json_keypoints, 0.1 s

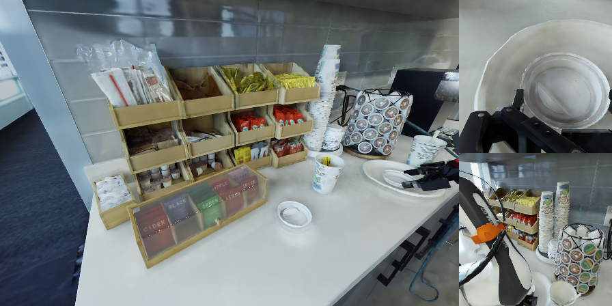R 322 -320 20, 79 2 -61, 3 -100 0, 88. Camera 378 476 418, 63 -62 -47, -71 -71 -2
{"arm": {"points": [227.1, -322.4, 93.6, 320.2, -265.5, 19.9, 323.3, -373.7, 19.8]}}

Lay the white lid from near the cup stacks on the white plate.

{"arm": {"points": [228.4, -325.4, 96.4, 322.4, -269.1, 23.4, 325.2, -377.3, 23.9]}}
